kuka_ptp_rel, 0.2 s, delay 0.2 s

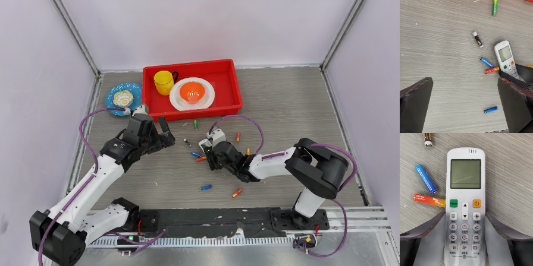R joints 56 96 36 22 18 16, 254 -7 20, 67 45 -59, 53 -85 -3, 47. L joints -26 56 47 -37 -9 -39, 249 184 161, 68 -17 -71, 14 -93 35, 87. Camera -176 18 947, 50 3 -86, -1 -100 -4

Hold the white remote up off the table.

R: PTP_REL {A1 -0.97, A2 2.65, A3 -1.60, A4 7.57, A5 -1.38, A6 -1.70}
R: GRIP(42.0)
